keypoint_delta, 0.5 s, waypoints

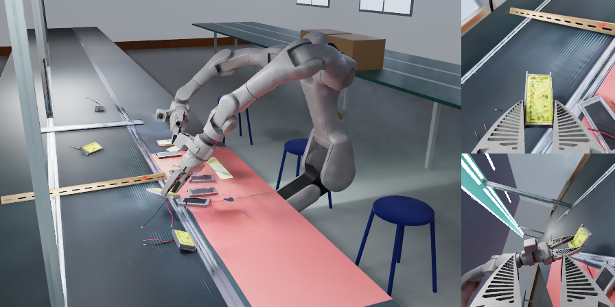R -209 561 1785, 8 -1 -100, -28 96 -3, 86. L -216 715 1568, -57 82 7, 46 26 85, 55. Camera 815, 0 34 94, 100 0 0

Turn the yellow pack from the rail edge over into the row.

R500500500501496500499504500 L500448465487455559503502573
